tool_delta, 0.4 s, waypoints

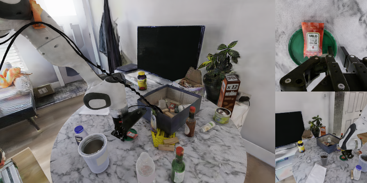R -120 556 516, 0 100 0, -58 0 -81, 19. Camera 572, -4 48 88, 100 8 0

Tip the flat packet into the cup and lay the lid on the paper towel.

R501503499499500500481
